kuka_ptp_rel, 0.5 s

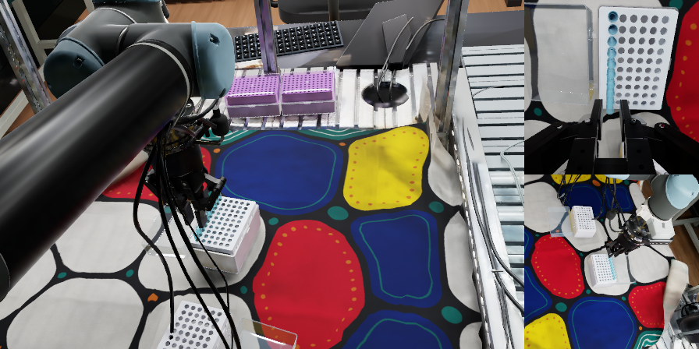R joints -7 -75 87 -100 -91 4, 586 34 104, -3 -2 -100, -16 -99 2, 20. Camera -1 -248 738, 72 20 -66, 14 -98 -13

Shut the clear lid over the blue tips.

PTP_REL {A1 7.75, A2 9.98, A3 -15.42, A4 16.55, A5 -9.84, A6 -5.60}
GRIP(20.1)
